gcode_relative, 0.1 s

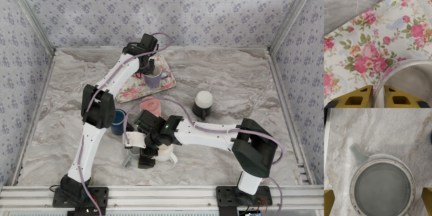R 152 83 88, -4 52 -86, 100 7 0, 93. L 539 80 91, 47 1 -88, -15 -99 -9, 8. Camera -162 -1 958, 50 0 -87, 0 -100 0

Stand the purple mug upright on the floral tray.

T1 G91 G1 X-0.7 Y1.1 Z-4.1 A-0.1 B0.2 C0.0 S93.0
T2 G91 G1 X-0.6 Y0.3 Z0.2 A0.2 B-0.2 C0.0 S31.3
